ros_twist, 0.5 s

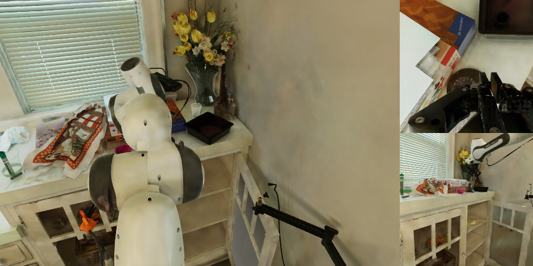R 718 -419 130, 20 -45 -87, -96 -26 -9, 10. Camera -123 -2 718, 67 -46 -58, -57 -82 0

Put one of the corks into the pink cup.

twist: {linear: {x: 0.029, y: 0.119, z: 0.001}, angular: {x: 0.00, y: 0.02, z: 0.01}}
gripper: {position: 0.000}
